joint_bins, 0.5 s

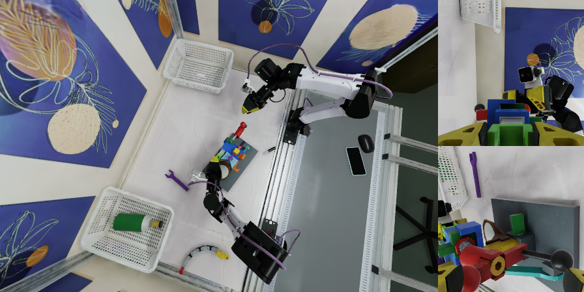R joints -12 67 47 -42 -50 35, 276 -230 168, 45 68 -57, -30 -48 -82, 60. L joints -21 111 40 72 55 -93, 343 21 153, 23 -97 0, 3 1 100, 28. Camera 293 115 847, 8 -22 -97, -95 -31 -1

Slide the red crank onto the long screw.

125 139 140 106 121 42 166 128 128 128 128 128 128 0
